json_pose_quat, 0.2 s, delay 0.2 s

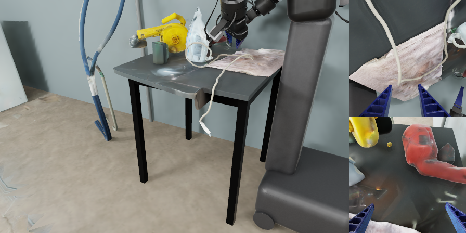R 334 -212 126, 79 13 -60, 15 -99 -2, 103. L 189 148 133, 17 -52 -84, 87 -32 37, 40. Camera -182 1142 357, 49 -73 -47, -84 -55 -3
{"right": {"position": [0.334, -0.212, 0.126], "rotation": [0.043, -0.892, -0.060, -0.447], "gripper": 0.103}, "left": {"position": [0.189, 0.148, 0.133], "rotation": [0.274, 0.810, 0.514, -0.071], "gripper": 0.040}}

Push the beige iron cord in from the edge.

{"left": {"position": [0.187, 0.174, 0.127], "rotation": [0.263, 0.789, 0.551, -0.075]}}
